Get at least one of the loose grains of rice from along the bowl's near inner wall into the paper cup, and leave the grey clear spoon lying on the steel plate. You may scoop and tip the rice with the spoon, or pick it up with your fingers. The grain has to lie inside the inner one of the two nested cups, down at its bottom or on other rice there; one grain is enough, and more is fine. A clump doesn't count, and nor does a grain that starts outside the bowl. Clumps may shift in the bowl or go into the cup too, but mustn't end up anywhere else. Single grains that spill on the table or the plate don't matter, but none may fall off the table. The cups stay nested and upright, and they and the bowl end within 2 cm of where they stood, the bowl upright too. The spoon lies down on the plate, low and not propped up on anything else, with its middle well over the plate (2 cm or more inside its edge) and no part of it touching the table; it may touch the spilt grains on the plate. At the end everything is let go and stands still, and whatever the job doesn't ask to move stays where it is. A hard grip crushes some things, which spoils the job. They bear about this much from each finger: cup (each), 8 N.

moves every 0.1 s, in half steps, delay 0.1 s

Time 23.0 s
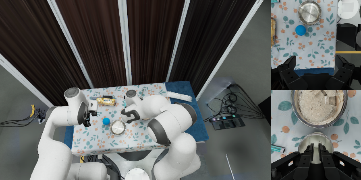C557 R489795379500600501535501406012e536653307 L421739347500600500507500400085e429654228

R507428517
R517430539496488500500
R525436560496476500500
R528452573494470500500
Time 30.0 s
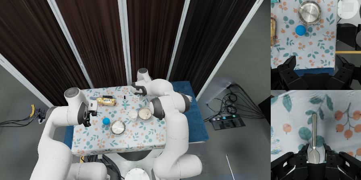C557 R510808436500600497597499476030e542683343 L421739347500600500507500400085e429654228

R495520516506504500500
R495518516506504500500
R495516516506504500500
R495516516506504500500
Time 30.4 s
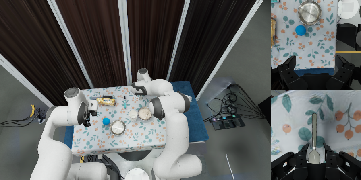C557 R510809436500600498597499476030e542683343 L421739347500600500507500400085e429654228

R495516514
R497512510
R497506508
R499500508
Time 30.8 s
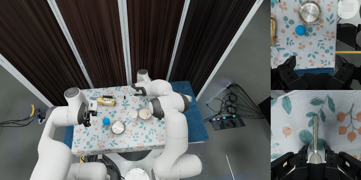C557 R509811437500600500597500474030e541684344 L421739347500600500507500400085e429654228

R499498508
R500498506
hold
hold
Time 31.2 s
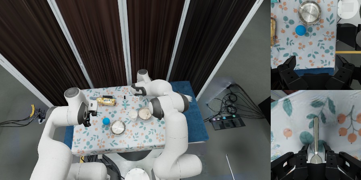C557 R509811438500600500597500474030e541684344 L421739347500600500507500400085e429654228

hold
hold
hold
R500500498498498500470
R500500498498498500470
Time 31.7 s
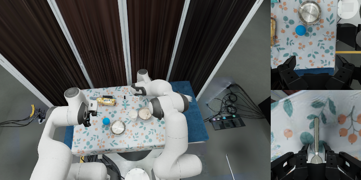C557 R509811439500600500597500474028e541685344 L421739347500600500507500400085e429654228

R500500498498498500473
R502500496498500500482
R502500496498500500491
R502500496498500500493
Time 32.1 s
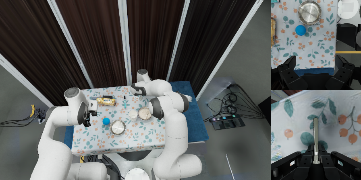C557 R509811439500600500597500474007e541685344 L421739347500600500507500400085e429654228

R502500496498500500493
R502500496498500500493
hold
hold
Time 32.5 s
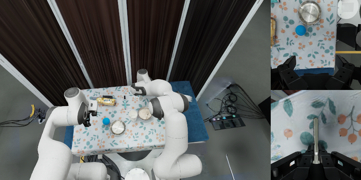C557 R509811439500600500597500474007e541685344 L421739347500600500507500400085e429654228

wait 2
R500488498
R500476498
R500450498
R500422500
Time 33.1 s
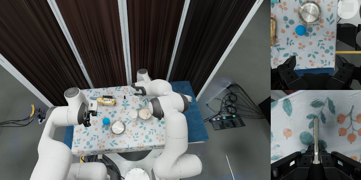C557 R509811438501600499597499474007e541684344 L421739347500600500507500400085e429654228

R496382496
R493352489504498502493
R471352458
R454366424504500504493
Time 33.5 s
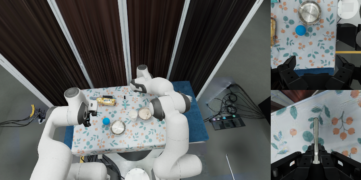C557 R509797440502600500597498474007e541679340 L421739347500600500507500400085e429654228

R444412397
R443452381
R446480379502504502493
R463492409
